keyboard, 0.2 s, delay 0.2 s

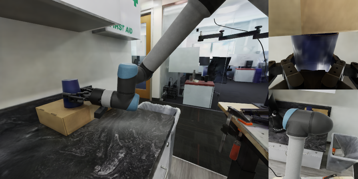R -285 141 468, -98 -14 15, -15 0 -99, 70. Camera 287, -1 28 96, 100 3 0

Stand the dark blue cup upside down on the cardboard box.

> z15
